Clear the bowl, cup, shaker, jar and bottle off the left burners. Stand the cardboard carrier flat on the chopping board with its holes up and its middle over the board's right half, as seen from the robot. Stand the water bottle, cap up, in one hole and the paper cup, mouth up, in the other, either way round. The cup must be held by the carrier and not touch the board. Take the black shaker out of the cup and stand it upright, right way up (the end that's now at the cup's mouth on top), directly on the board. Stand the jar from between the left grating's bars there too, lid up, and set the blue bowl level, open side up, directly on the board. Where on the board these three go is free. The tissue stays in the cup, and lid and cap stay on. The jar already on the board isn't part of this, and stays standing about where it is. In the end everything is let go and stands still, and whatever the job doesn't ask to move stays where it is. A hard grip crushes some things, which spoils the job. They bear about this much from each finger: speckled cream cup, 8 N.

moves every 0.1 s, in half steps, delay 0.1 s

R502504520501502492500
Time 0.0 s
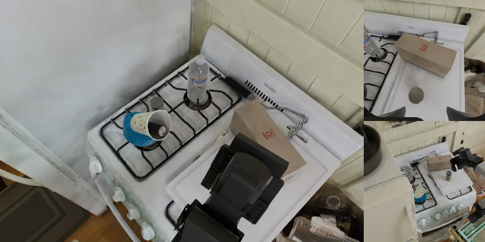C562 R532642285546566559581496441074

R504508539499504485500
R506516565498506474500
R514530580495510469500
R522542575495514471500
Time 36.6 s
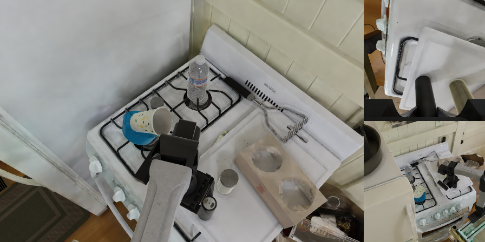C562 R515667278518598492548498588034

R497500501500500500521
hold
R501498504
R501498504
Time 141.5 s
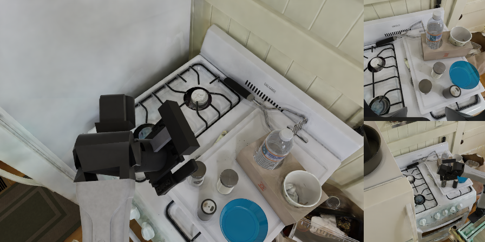C562 R499638295567568528541496409068

hold
hold
hold
hold
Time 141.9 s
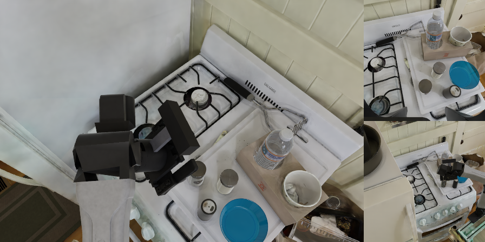C562 R499638295567568528541496409068

hold
hold
hold
hold
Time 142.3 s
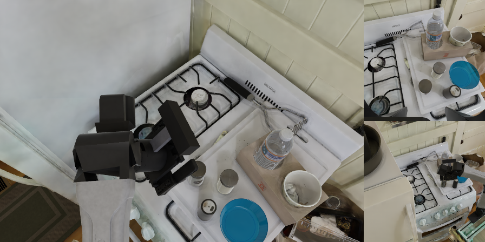C562 R499638295567568528541496409068

hold
hold
hold
hold
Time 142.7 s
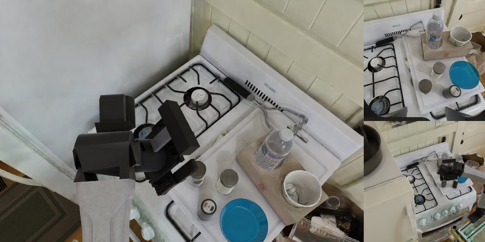C562 R499638295567568528541496409068

done
